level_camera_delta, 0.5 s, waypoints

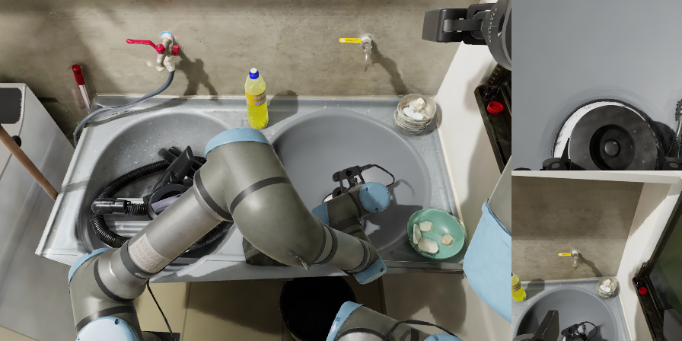R 237 267 356, 23 57 79, 97 -11 -20, 87. L 226 1127 634, -9 87 49, 95 -7 29, 60. Camera 996, -4 83 56, 100 5 0

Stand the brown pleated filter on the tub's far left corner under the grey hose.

L500483500500500500460
